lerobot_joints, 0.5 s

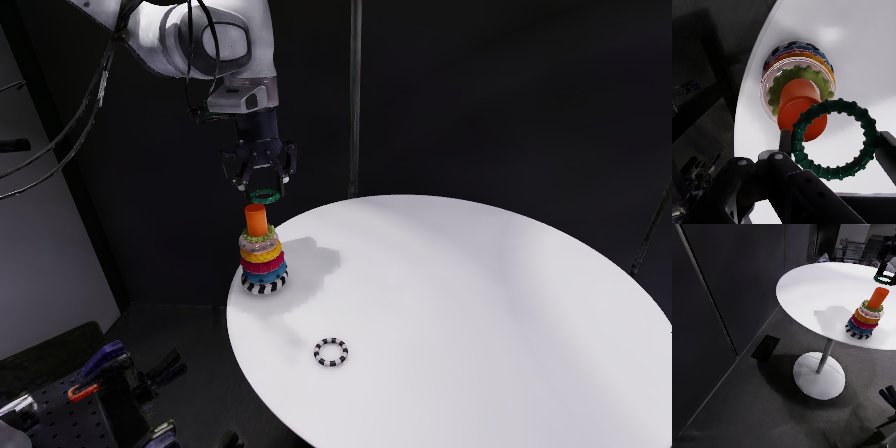R joints 24 0 -17 -127 -1 127 116, 520 64 218, -1 0 -100, 95 -31 -1, 64. Camera 190 -492 494, 60 64 -48, 72 -69 -2
{"j1.pos": 23.8, "j2.pos": -0.3, "j3.pos": -16.8, "j4.pos": -127.2, "j5.pos": -0.7, "j6.pos": 126.8, "j7.pos": 116.4, "grip.pos": 73}

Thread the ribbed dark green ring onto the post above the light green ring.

{"j1.pos": 24.5, "j2.pos": -3.2, "j3.pos": -15.9, "j4.pos": -131.5, "j5.pos": -1.4, "j6.pos": 129.3, "j7.pos": 118.7, "grip.pos": 26}
